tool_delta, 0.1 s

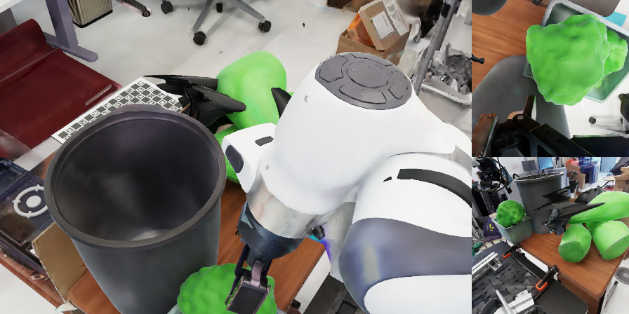R 7 555 306, -26 96 5, -21 0 -98, 87. Camera 821, 0 74 67, 100 0 0

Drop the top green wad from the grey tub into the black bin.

R505500552500499501500
